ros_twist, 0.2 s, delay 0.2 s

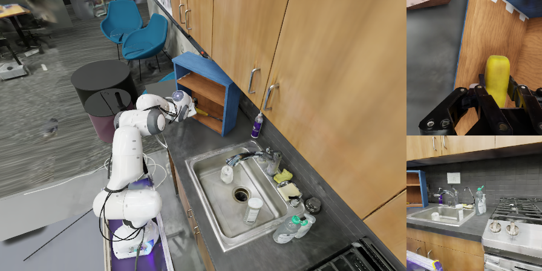R 667 -504 182, 45 -44 -78, 52 -58 63, 32. Camera -446 -138 1160, 64 -25 -73, -36 -93 0

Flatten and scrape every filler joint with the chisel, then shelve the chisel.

twist: {linear: {x: -0.001, y: 0.003, z: 0.002}, angular: {x: 0.00, y: 0.00, z: 0.00}}
gripper: {position: 0.005}
